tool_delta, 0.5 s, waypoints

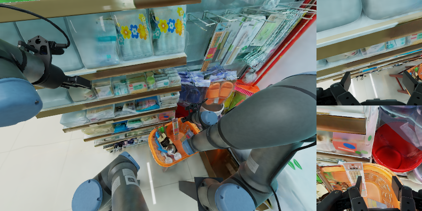R 215 774 400, -18 87 45, 93 1 36, 53. L -332 331 319, 1 88 48, 100 1 -4, 87. Camera 1602, 0 83 56, 100 1 0

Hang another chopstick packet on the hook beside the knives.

R456442573500497497501 L500500500500500500501
